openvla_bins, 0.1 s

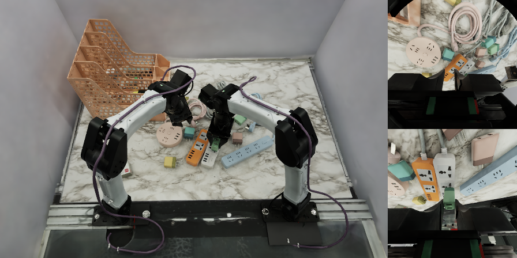R 87 52 960, -1 50 86, 94 29 -16, 27. L -36 -30 969, 17 17 97, 92 -37 -10, 27. Camera 948, 0 -50 -87

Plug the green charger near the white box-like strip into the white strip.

128 129 129 128 129 131 0 128 128 128 128 128 128 80
